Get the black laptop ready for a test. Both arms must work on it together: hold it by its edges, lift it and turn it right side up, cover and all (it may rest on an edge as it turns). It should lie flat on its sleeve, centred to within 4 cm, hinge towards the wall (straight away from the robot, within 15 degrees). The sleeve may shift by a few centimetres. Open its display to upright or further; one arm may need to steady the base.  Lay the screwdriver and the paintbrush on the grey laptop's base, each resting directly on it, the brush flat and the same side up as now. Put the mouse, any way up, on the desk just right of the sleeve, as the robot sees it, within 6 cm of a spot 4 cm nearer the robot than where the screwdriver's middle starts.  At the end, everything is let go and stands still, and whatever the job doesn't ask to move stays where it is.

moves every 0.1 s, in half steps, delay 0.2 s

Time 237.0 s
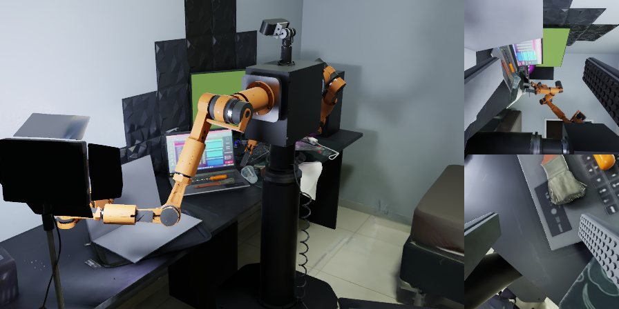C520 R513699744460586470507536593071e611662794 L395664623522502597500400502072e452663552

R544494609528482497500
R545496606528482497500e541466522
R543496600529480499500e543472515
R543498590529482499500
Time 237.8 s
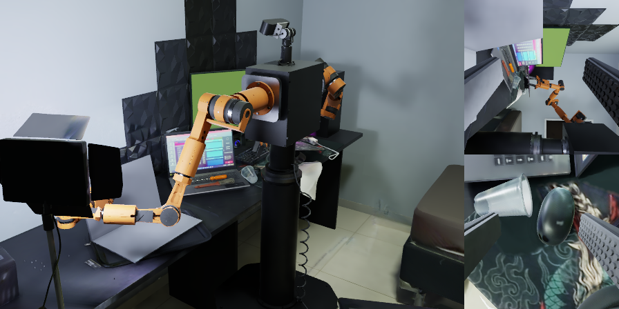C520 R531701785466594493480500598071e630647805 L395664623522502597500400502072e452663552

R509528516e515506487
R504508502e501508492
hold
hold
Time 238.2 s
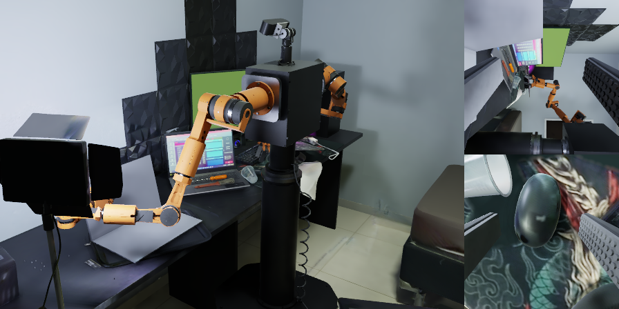C520 R535710792467594493482500598071e637646803 L395664623522502597500400502072e452663552

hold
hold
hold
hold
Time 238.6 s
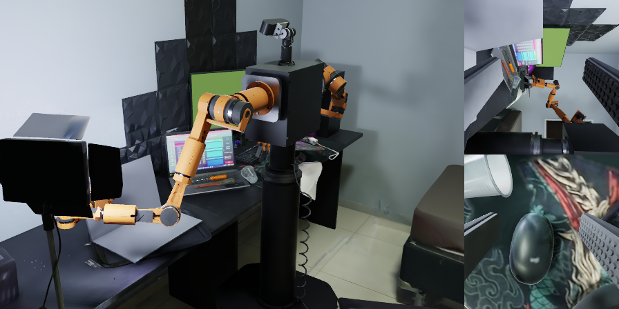C520 R535710792467594493482500598071e637646802 L395664623522502597500400502072e452663552

R529510499501508494500
R558522498502518489500
R560524498502518489500
R555522497502514489500
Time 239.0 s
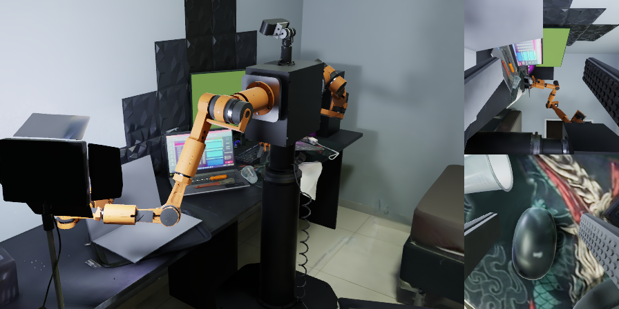C520 R538711791469595495486501599071e639646802 L395664623522502597500400502072e452663552

R530512498502508493500
R507502500
hold
hold
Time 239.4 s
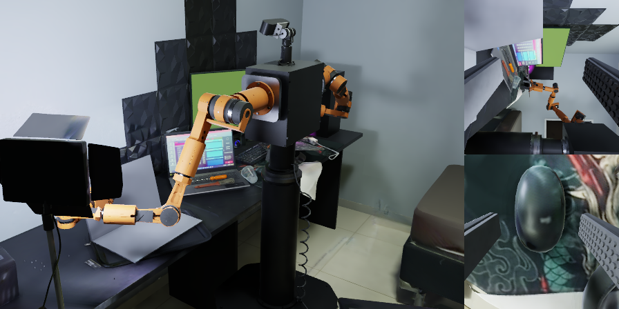C520 R547715791475597499495500600071e644645800 L395664623522502597500400502072e452663552

hold
R497508500
R494516499498500501500
R494518499
R494518499498498501500
R494516499
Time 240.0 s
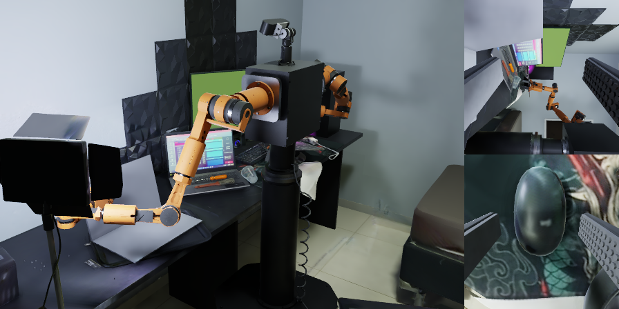C520 R547716791475597499495500600071e644645800 L395664623522502597500400502072e452663552

R496514498
R496514498
R496516501
R496518501
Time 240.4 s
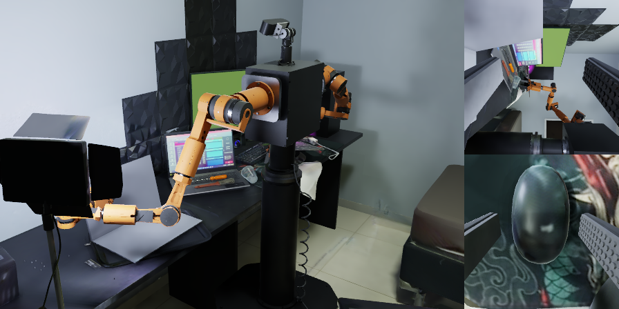C520 R545720790474597498494501600071e644646799 L395664623522502597500400502072e452663552

R494518499e499516486
R494518499e499516486
R496518498
R494518499
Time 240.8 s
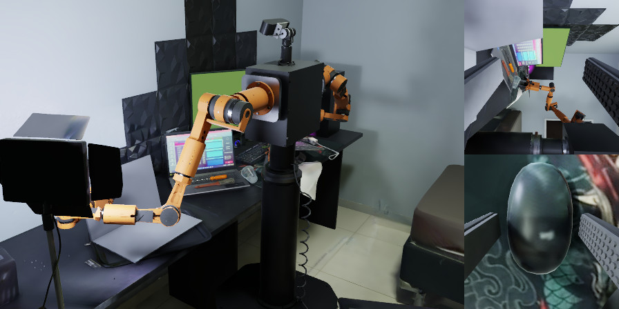C520 R544724790474597498494501600071e643648797 L395664623522502597500400502072e452663552

R496514498
R499506498498500501478
R500500500498500501478
R500500500500500500484
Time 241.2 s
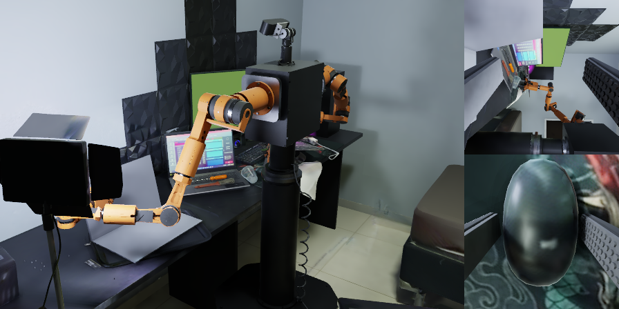C520 R543727790474596498494501600068e642650796 L395664623522502597500400502072e452663552

R500500500500500500490
R500500500500500500490
R500500500500500500490
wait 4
R511472505
R521442509
R526412506
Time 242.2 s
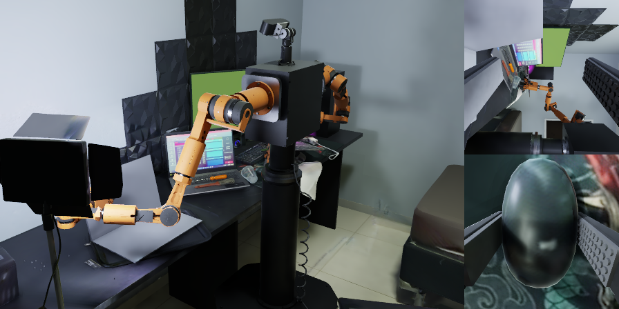C520 R544726791474597497494501600059e643649797 L395664623522502597500400502072e452663552

R527392500
R502398476
R479410451
R457450427e405558495
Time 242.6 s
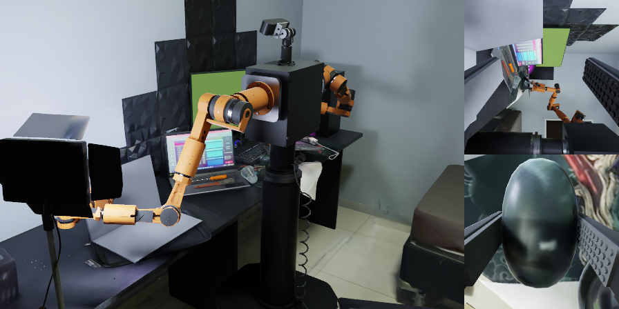C520 R549707790474597497494501600059e644644800 L395664623522502597500400502072e452663552

R445488414e391576476
R439502403
R434502399
R430502393e352620351
